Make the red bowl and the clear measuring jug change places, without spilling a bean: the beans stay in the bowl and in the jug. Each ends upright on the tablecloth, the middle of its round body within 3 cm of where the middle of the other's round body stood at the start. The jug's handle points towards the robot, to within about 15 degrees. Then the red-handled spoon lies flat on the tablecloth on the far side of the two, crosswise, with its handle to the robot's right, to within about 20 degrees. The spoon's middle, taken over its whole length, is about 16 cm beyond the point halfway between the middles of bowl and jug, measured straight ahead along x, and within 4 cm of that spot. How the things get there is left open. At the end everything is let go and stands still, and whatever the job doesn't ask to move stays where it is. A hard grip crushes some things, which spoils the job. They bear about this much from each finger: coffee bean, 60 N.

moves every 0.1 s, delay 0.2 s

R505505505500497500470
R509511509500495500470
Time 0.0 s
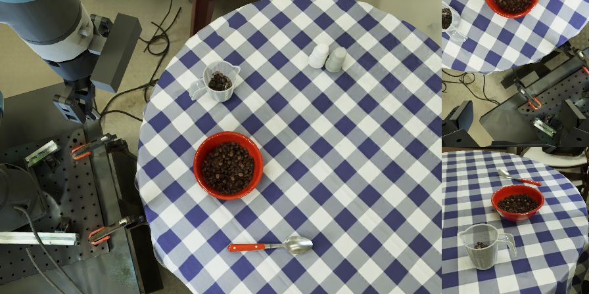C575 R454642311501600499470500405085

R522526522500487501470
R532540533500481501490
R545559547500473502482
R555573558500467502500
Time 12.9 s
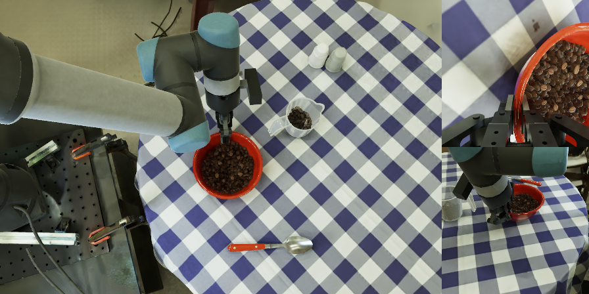C575 R502723314504589455508455411006

R502481501
R502486502
R502490502
R503493502
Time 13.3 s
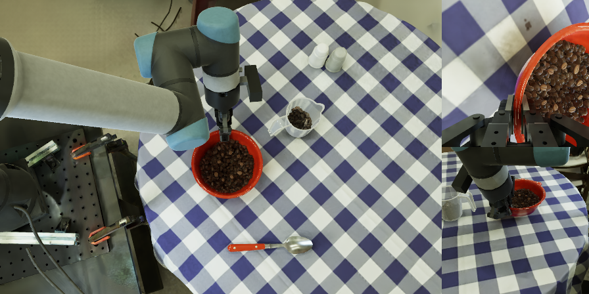C575 R502719314503589455508455411006

R503494502
R503495502
R502496502
R502497502
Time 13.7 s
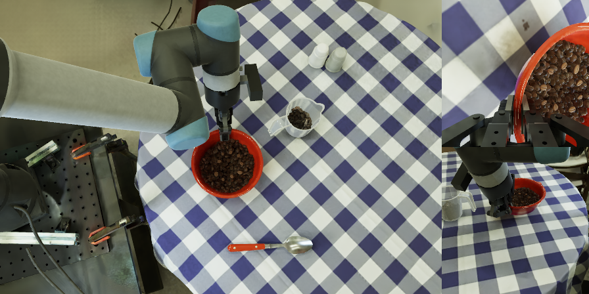C575 R502717314504589455508455411006

R501498501
hold
hold
hold
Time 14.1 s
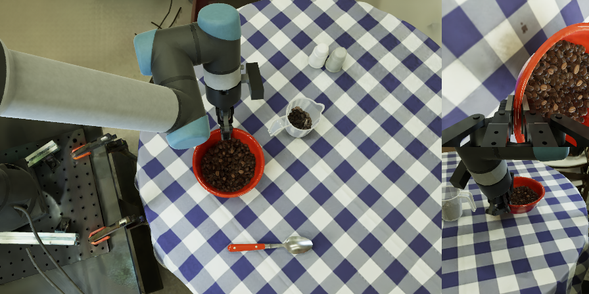C575 R502716315504589455508455411006

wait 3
R498501508
R498500517
R496499538
R494498557
R492498580
R490500596
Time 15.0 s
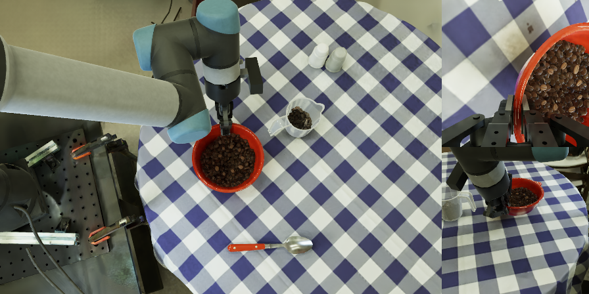C575 R502716319504589455508455411006

R489506606
R488511610
R489517600
R490521589
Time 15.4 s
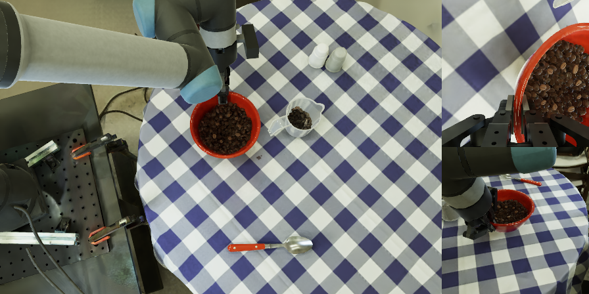C575 R500716340504589455508455411006

R492522565
R494522544
R496518526
R498514514
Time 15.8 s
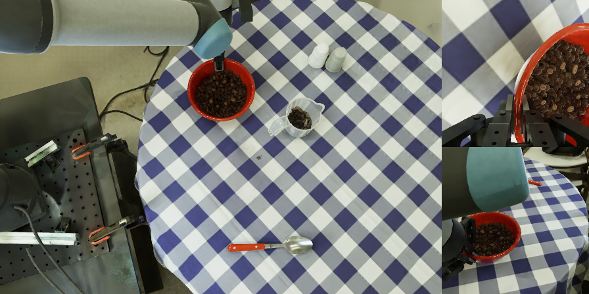C575 R498720363504589455508455411006

R499510507
R499507503
R499505501500500501536
R500503500500500501536
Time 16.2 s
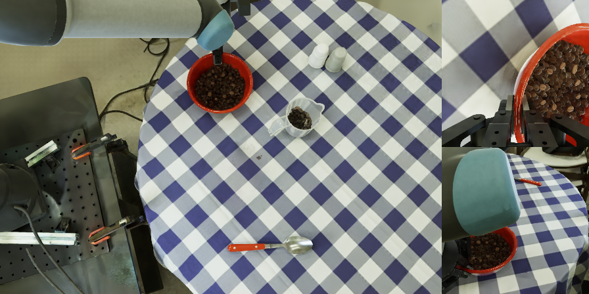C575 R498723367504589455508455411006

R500502500500500501536
R500502500500500500536
R500502500500500500526
R500502499500500500511
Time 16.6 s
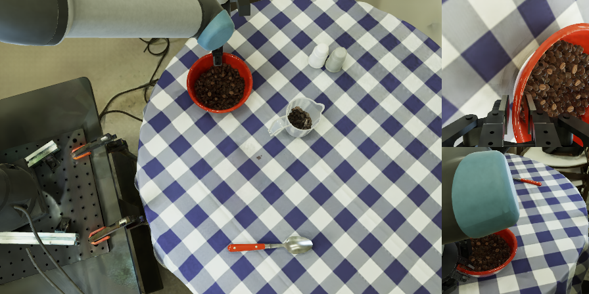C575 R497724367504589455508455411031

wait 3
R499494502
R499488504
R499471510
R499454515
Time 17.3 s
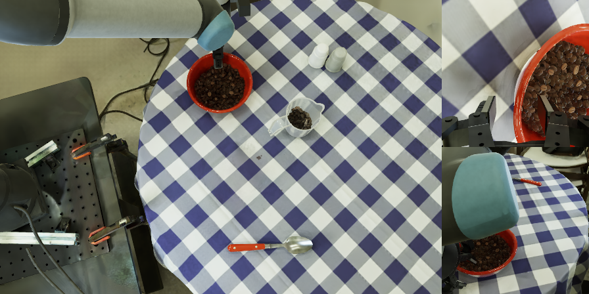C575 R497724367504589455508455411042

R507439510503498500500
R513429502505496500500
R528432480510493501513
R540438459514490502513
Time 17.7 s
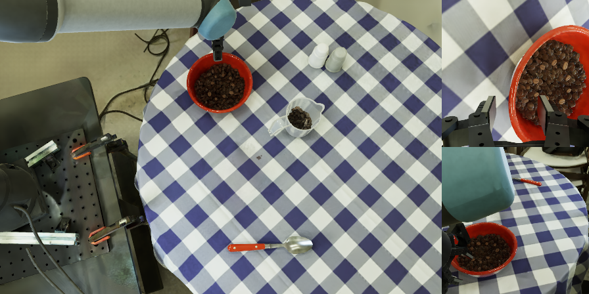C575 R498716369504589455509455411042

R555451436518487503513
R565463419521484504513
R571476408523483505500
R575484401524482505500
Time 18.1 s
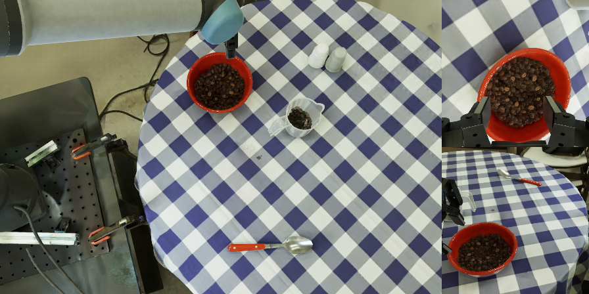C575 R508700359505594467518467407055

R571490404523483506500
R567493409522483506500
R555495425518486505500
R545496439515489504500
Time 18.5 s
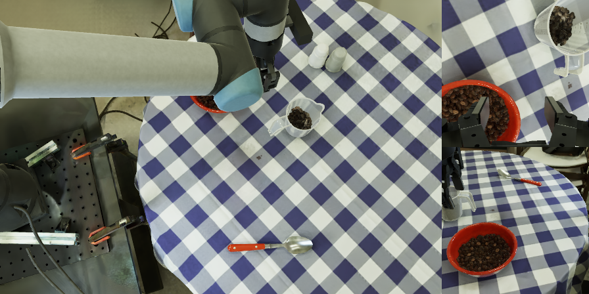C575 R525698336502599487533487407055

R531497459510493502500
R519498474506496501500
R511498486503498501500
R506498493
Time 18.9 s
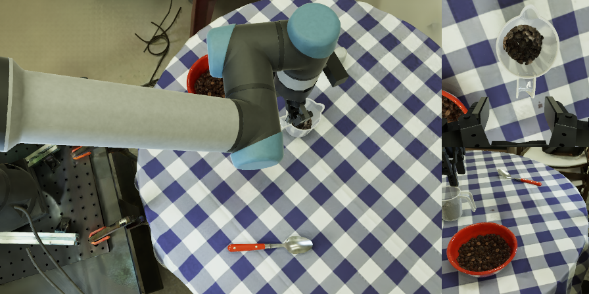C575 R535697323500600498541499409055

R503498496
R502498498
R501498499
hold
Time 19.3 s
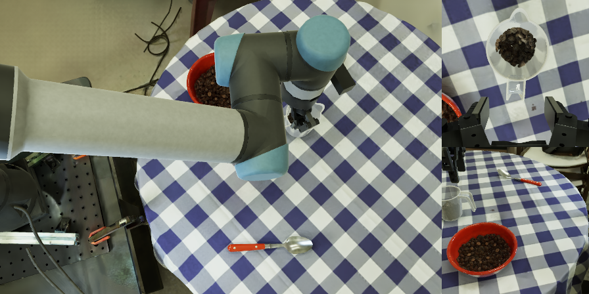C575 R537697321500600500542500409055

hold
hold
R498509500
R495518499500502500500
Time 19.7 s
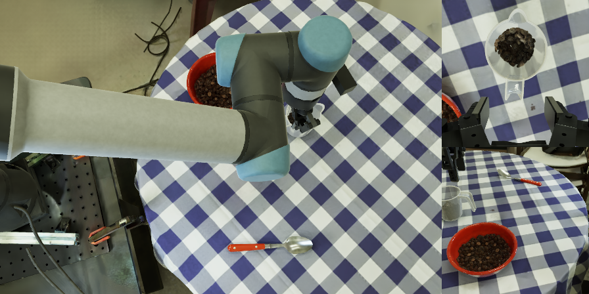C575 R537696321499600500542500409055

R491533498500504500500
R488546498500505500500
R488552498500505500500
R490555498500504500500
R493549499
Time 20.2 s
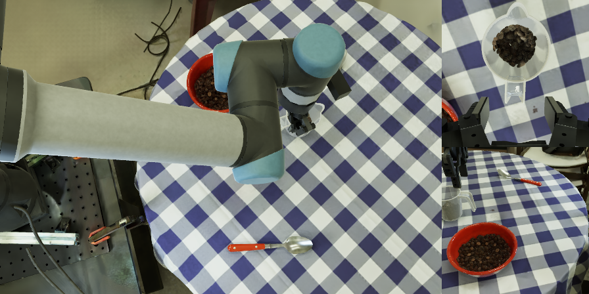C575 R535703320500600500540500408055

R495542499
R496532500
R497523500
R498515500
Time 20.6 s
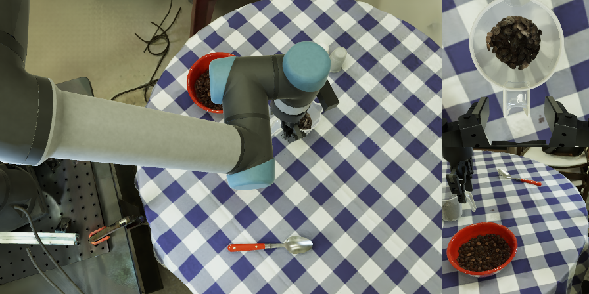C575 R534715320500600500537500407055

R498510500
R498506500500500500460
R498504500500500500460
R498503500500500500460
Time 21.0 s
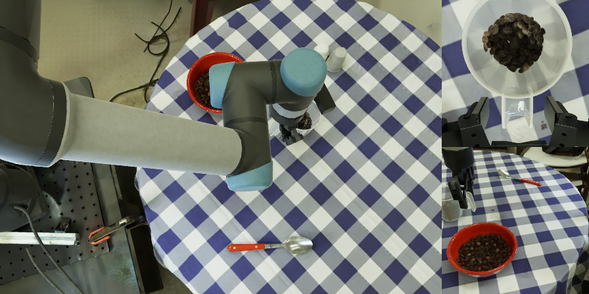C575 R534718320500600500537500407055

R498502500
R498502500500500500460
R498501500500500500472
R499497500500500500479
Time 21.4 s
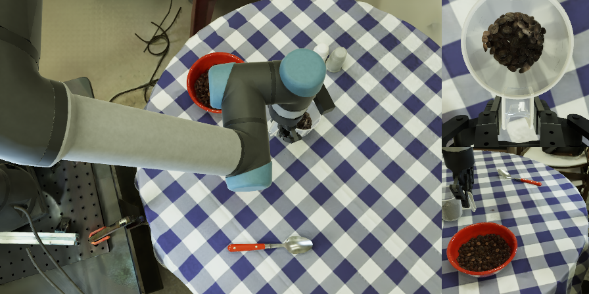C575 R534719320500600500537500407021

R499493500500500500479
R499486500500500500479
R500479500
R500476500
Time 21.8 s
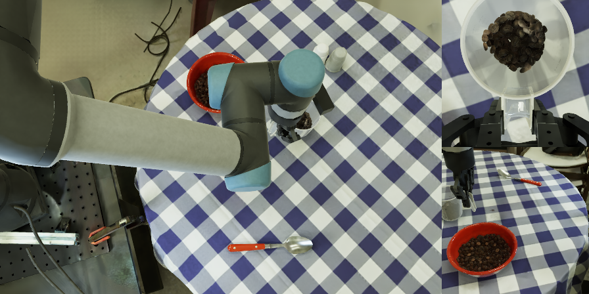C575 R533718320500600500537500407021

R501476500
R502480500
R503485500
R503489500
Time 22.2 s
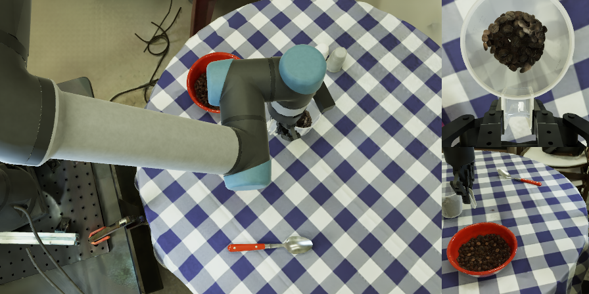C575 R533715320499600500537500407021

R503492500
R503493500
R503494500
R502496500
